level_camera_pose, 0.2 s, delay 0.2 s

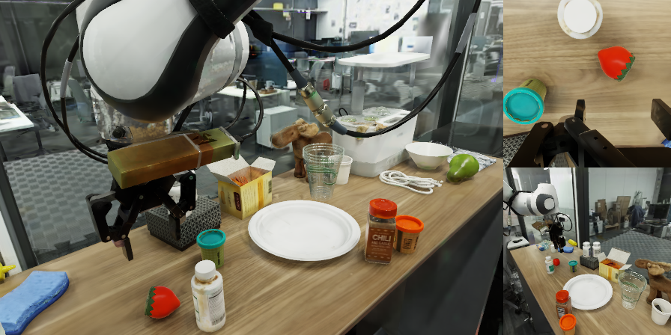R -152 271 396, -5 100 4, -77 -1 -64, 64. Camera 376, -1 37 93, 100 4 0
R462568349495600504423499436064

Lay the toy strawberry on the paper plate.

R465569344499600501423500437064
